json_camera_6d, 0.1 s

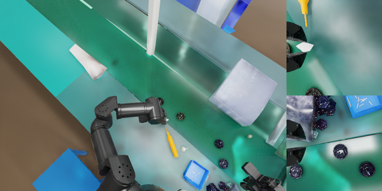R 573 496 958, 0 35 94, 79 -57 21, 16. L 151 173 1193, 28 28 92, -15 -93 33, 22. Camera 1206, 0 -35 -94
{"right": {"position": [0.573, 0.496, 0.958], "rotation": [-0.612, -0.741, 0.276, 0.791, -0.575, 0.210], "gripper": 0.016}, "left": {"position": [0.151, 0.173, 1.193], "rotation": [-0.947, 0.234, 0.218, -0.154, -0.931, 0.330], "gripper": 0.022}}

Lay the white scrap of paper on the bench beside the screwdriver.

{"right": {"position": [0.573, 0.496, 0.958], "rotation": [-0.612, -0.741, 0.276, 0.791, -0.575, 0.210], "gripper": 0.016}, "left": {"position": [0.095, 0.204, 1.181], "rotation": [-0.964, 0.145, 0.225, -0.061, -0.938, 0.342], "gripper": 0.021}}
